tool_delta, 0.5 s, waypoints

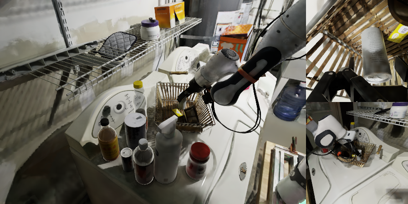R 158 528 761, -37 84 39, -72 0 -69, 64. Camera 593, 0 59 81, 100 0 0

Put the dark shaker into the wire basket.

R482518442501505501501
